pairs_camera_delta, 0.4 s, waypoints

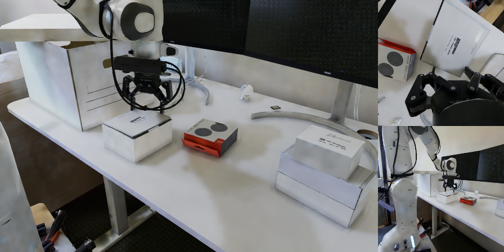R -127 -43 913, -5 91 41, -97 -14 20, 88. Camera 472, 0 -88 -48

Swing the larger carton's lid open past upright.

position x=-7 y=+8 z=-11 rotation rx=-5.0 ry=+5.5 rz=-0.3 grip=-1
